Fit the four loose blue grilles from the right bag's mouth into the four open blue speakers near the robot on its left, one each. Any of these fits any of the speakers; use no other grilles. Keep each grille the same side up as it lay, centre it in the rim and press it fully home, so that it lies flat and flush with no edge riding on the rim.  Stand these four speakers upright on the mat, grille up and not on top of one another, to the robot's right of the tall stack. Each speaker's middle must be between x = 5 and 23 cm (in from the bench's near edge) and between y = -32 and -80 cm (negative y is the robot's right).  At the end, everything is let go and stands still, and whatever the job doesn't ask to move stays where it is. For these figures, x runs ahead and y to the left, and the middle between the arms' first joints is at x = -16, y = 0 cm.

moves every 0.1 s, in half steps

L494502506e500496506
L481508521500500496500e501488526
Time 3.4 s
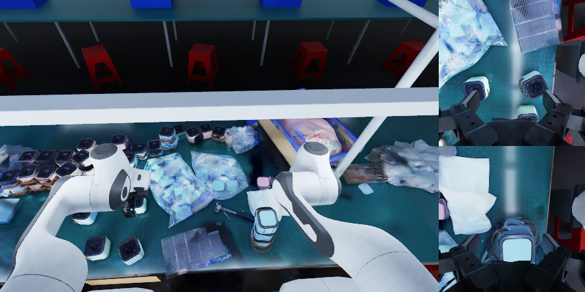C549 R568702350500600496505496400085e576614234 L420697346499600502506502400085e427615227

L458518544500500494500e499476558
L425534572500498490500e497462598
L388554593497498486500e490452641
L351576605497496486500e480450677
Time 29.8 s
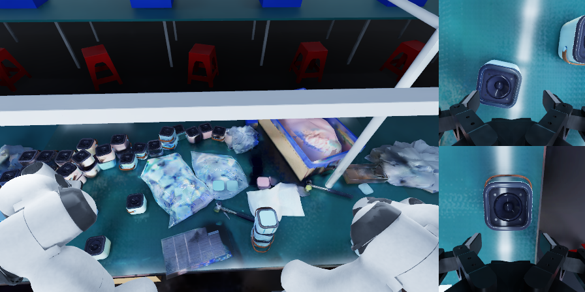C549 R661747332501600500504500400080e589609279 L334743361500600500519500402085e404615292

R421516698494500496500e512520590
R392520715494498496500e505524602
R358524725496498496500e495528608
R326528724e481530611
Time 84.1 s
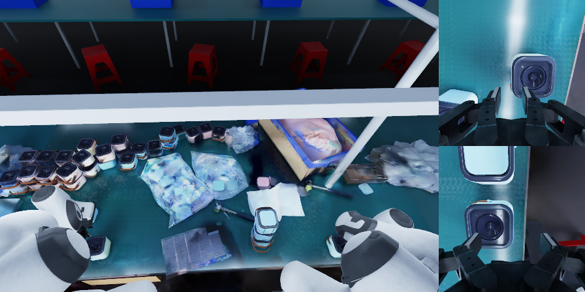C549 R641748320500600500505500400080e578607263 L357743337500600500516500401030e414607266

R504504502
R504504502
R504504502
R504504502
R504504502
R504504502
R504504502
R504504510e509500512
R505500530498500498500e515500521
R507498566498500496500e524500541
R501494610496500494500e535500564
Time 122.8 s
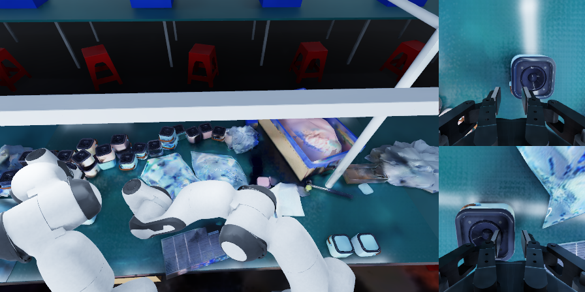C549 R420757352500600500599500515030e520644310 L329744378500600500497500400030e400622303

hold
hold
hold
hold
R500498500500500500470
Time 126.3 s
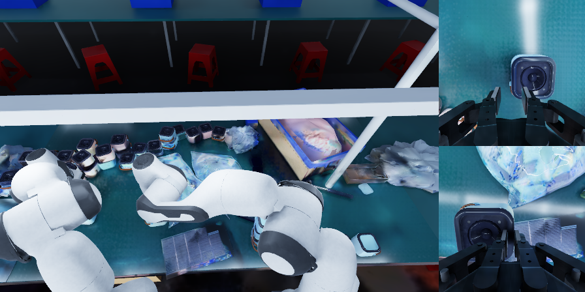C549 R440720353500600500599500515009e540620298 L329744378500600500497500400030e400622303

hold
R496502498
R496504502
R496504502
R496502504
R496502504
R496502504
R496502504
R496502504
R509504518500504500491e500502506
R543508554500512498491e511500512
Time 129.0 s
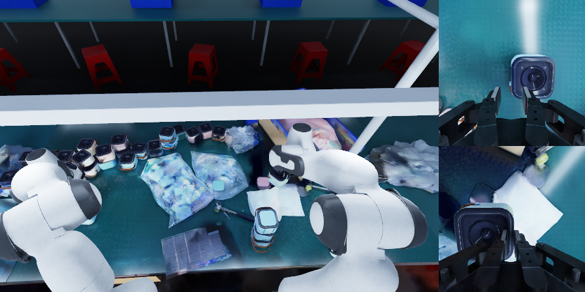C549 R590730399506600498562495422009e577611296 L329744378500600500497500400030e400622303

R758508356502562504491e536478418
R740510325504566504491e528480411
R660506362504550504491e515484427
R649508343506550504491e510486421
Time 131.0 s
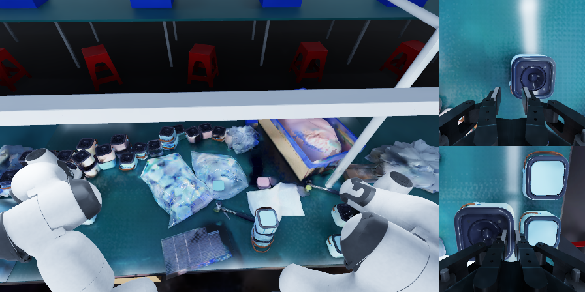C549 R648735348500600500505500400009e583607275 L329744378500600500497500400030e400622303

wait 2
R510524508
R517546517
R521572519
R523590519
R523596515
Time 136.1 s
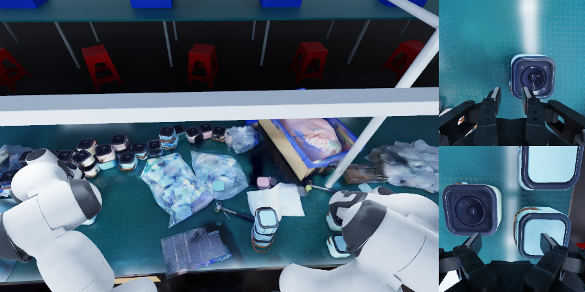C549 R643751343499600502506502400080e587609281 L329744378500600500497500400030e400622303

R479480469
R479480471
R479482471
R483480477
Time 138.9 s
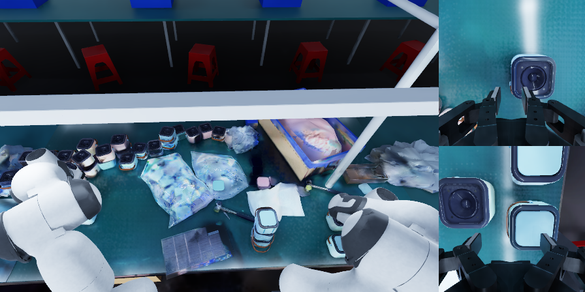C549 R641749340500600500506500400080e584608277 L329744378500600500497500400030e400622303

R446498625496452494500e507508560
R393502697496424494500e505516598
R321510752494398494500e492528633
R353516693492420498500e495524610
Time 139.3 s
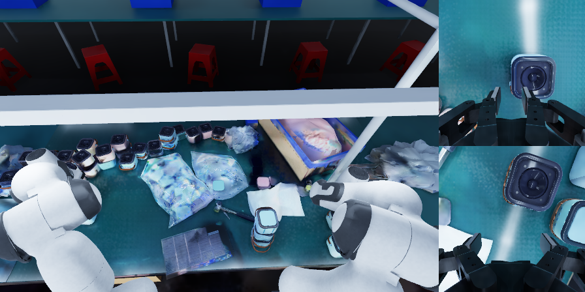C549 R624747367504600501539499408080e583609287 L329744378500600500497500400030e400622303

R295524700490406498500e476536625
R229530701490390498500e448546633
R288520646492414498500e456538598
R220526637494406500500e433546601
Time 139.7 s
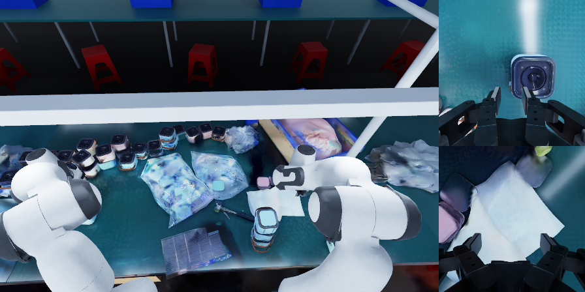C549 R586752395505600501577497436080e576615304 L329744378500600500497500400030e400622303

R171532605494398502500e414556594
R253520569494420502500e435542567
R214524543494418504500e419548562
R216524513494420504500e416550550
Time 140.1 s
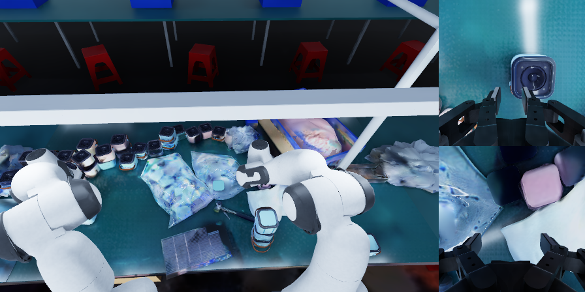C549 R539757405503600502597498474080e563622315 L329744378500600500497500400030e400622303

R229520494494424506500e418548540
R289512486494442504500e435538529
R384502493496464502500e465524516
R466492506496480500500
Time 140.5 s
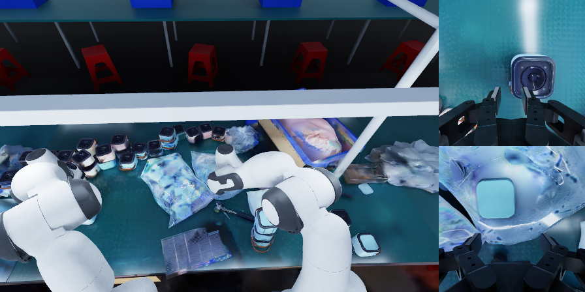C549 R506761401500600501600500500080e552628319 L329744378500600500497500400030e400622303

R513484515498490500500
R525480515498492500500
R521480511498494500500
R510480506498494500500
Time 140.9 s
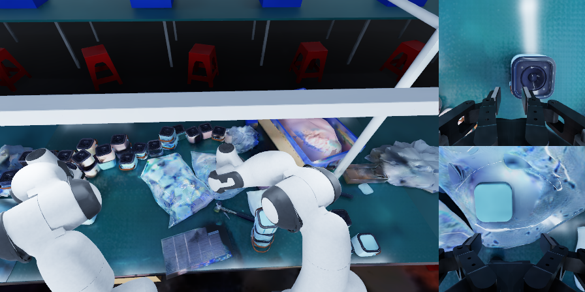C549 R507761403500600501600500503080e553629320 L329744378500600500497500400030e400622303

R504480502
R500484498
R498486494
R500490492
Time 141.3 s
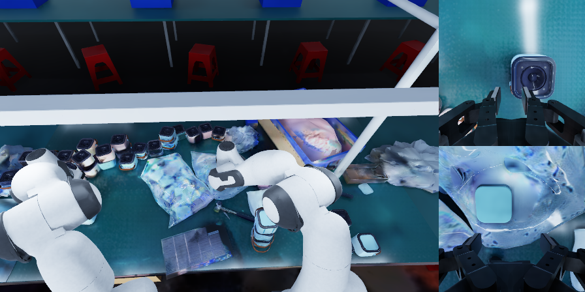C549 R507760404500600500600500505080e553628320 L329744378500600500497500400030e400622303

R502492492
R504494494
R504496494
R504500494
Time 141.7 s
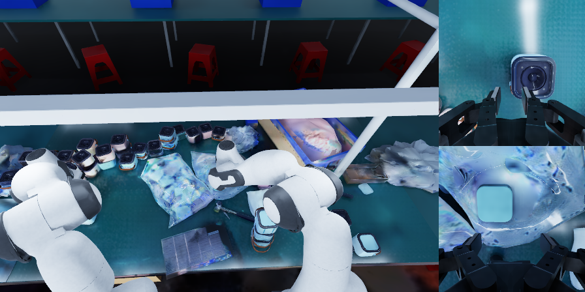C549 R507759404500600500600500505080e554628320 L329744378500600500497500400030e400622303

R504502494
R504502494
R502502496
hold
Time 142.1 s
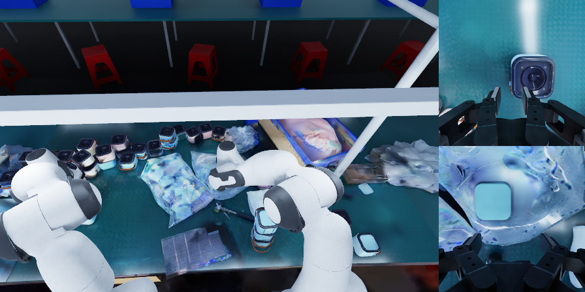C549 R508759403501600499600499505080e554628320 L329744378500600500497500400030e400622303

hold
hold
hold
hold
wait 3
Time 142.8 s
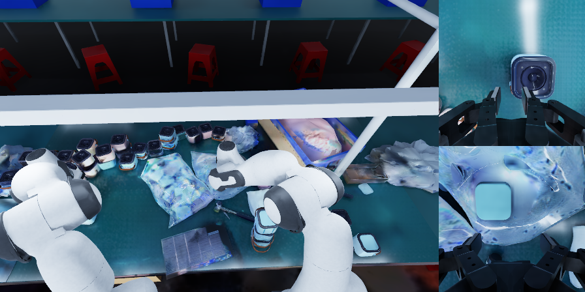C549 R507759403500600500600500505080e554627319 L329744378500600500497500400030e400622303

hold
hold
R487512517
R474524533
R460538550
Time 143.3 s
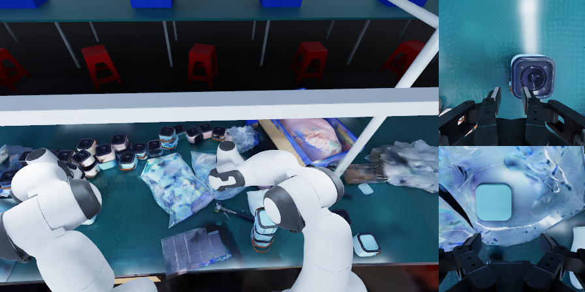C549 R507759404500600500600500505080e553628320 L329744378500600500497500400030e400622303

R451550560
R447558563
R456556554
R466556542
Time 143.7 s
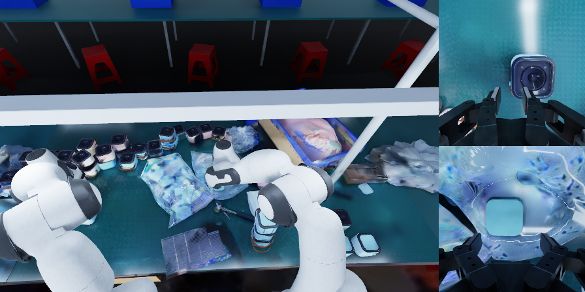C549 R502763409499600501600501505080e551633324 L329744378500600500497500400030e400622303

R478552533
R483546525
R485540523
R487536523
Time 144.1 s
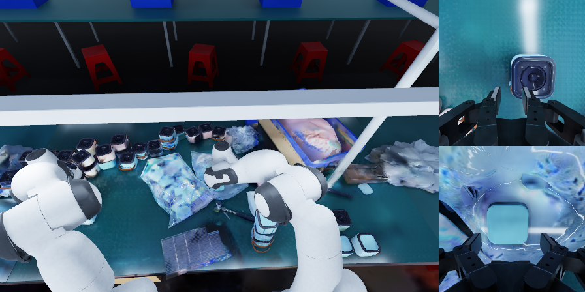C549 R500768411498600500600502505080e550637328 L329744378500600500497500400030e400622303

R487536523
R487530521
R489532521
R489534521
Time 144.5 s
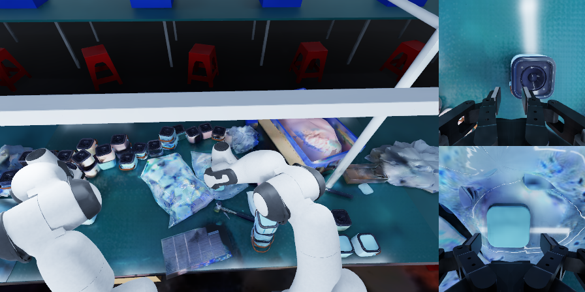C549 R500770411498600499600502505080e549639329 L329744378500600500497500400030e400622303

R491532520
R491528520
R491524520
R491522520
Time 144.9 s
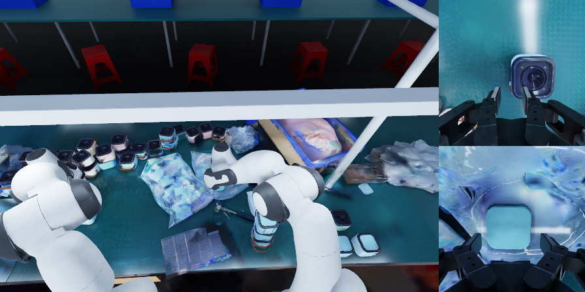C549 R500772411498600499600502505080e549640330 L329744378500600500497500400030e400622303

R491520520
R491518518
R493514514
R496506508
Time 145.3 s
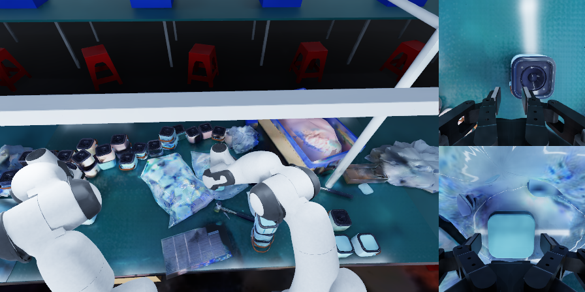C549 R499774413500600500600500505080e547642331 L329744378500600500497500400030e400622303

hold
R504494500
R504492496
R504492494
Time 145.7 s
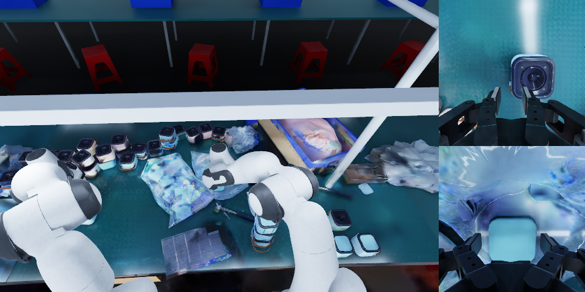C549 R498775414500600500600500505080e547643332 L329744378500600500497500400030e400622303

R504494492
R504494492
R504494494
R502494494
R502492496
R502492496
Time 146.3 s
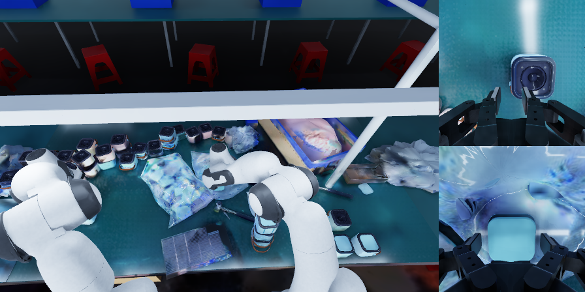C549 R499775414500600500600500504080e547643331 L329744378500600500497500400030e400622303

R502494496
R502496496
R502498494
R502500494
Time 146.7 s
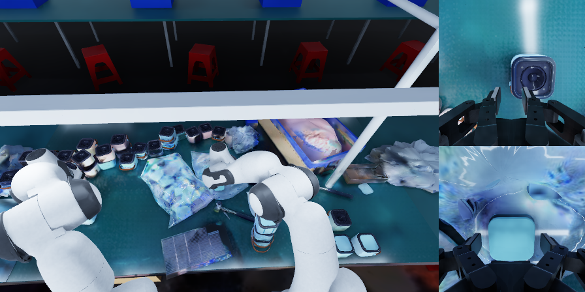C549 R499774414500600500600500504080e547643331 L329744378500600500497500400030e400622303

R502502494
R502502496
hold
R500500500500500500460
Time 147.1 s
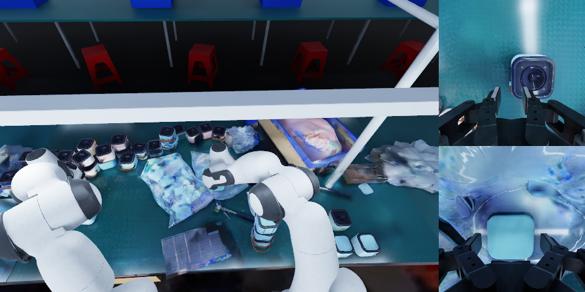C549 R499774413501600500600499505080e547643331 L329744378500600500497500400030e400622303

R498498500500500502460
R498500502500500502461
R498500500500500502477
R500502500500500500479
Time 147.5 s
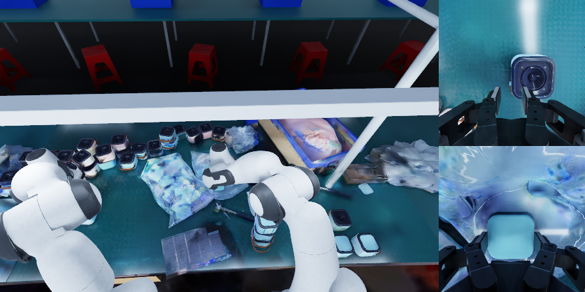C549 R499774413501600500600499505061e547642331 L329744378500600500497500400030e400622303

R500502500500500500479
R500502502500500500479
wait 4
R500476500
R502450498
R521430475
R540418450
R555426429
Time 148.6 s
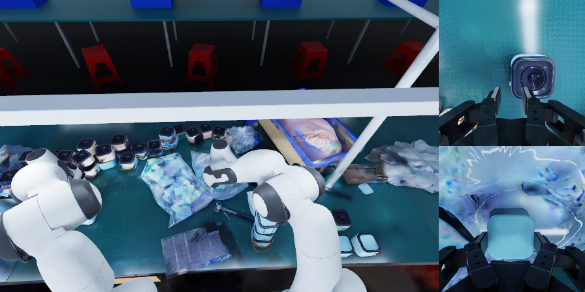C549 R501766412500600501600500504061e549637327 L329744378500600500497500400030e400622303

R559442423
R553458427
R543472440
R532480452
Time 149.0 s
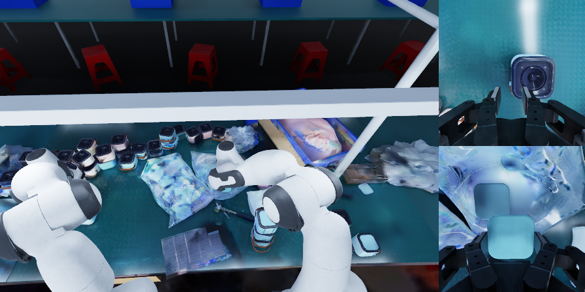C549 R508760403502600499600498503061e554628320 L329744378500600500497500400030e400622303

R522486465
R517488473
R513488479
R511488483500496504490
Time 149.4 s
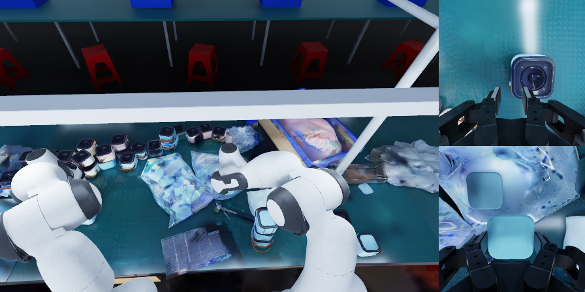C549 R511758399502600499600498503061e555625317 L329744378500600500497500400030e400622303

R511488483500496504490
R511486485500496506490
R509488488500496506490
R506490490500498506490
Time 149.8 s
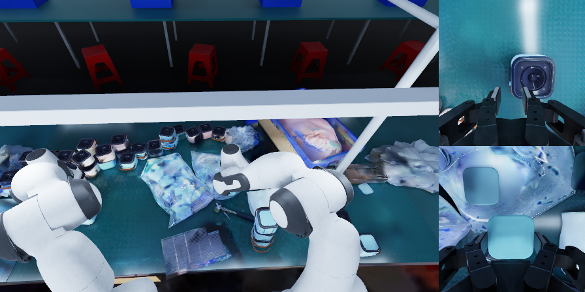C549 R513757397502600499600498504061e556623315 L329744378500600500497500400030e400622303

R502492494
R498494496
R496494498
R496494498
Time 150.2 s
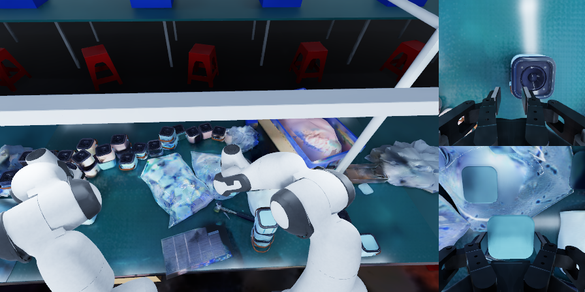C549 R514757396502600500600498504061e557623315 L329744378500600500497500400030e400622303

R496494498
R496496498
hold
hold
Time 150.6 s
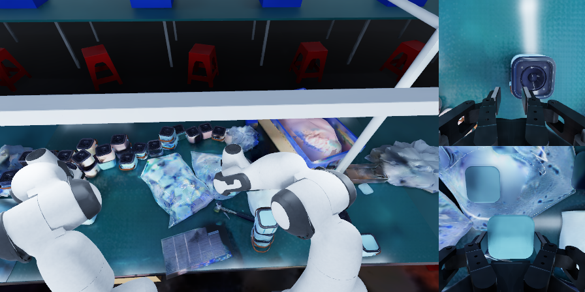C549 R513756396500600499600500504061e557622314 L329744378500600500497500400030e400622303

hold
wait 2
R524500509500506498490e506498500
R593498528502526498490e526494499
R696494545502554496490e556486495
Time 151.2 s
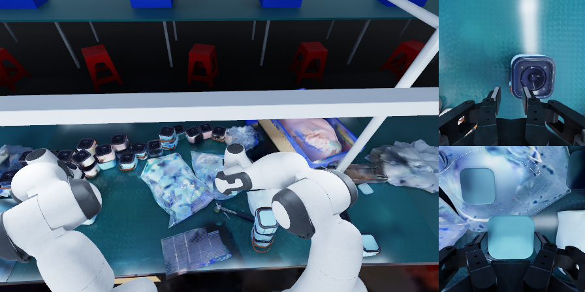C549 R518757398500600499600500499061e559622314 L329744378500600500497500400030e400622303

R811488550502586496490e588476488
R760486532500572496490e573480487
R811482504500588496490e587474472
R842478458500608498490e592470456
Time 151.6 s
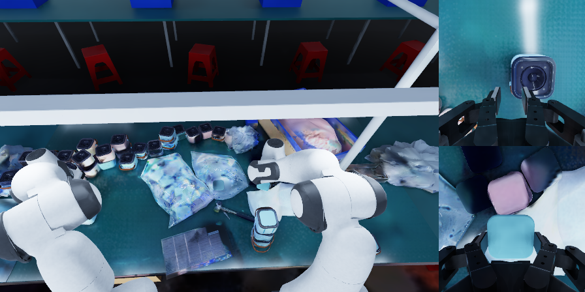C549 R565755404501600499591498459061e572619313 L329744378500600500497500400030e400622303

R752482454502586498490e564476461
R794480410502600498490e572474447
R802480366502612500490e571472433
R715484390502588500490e550480446
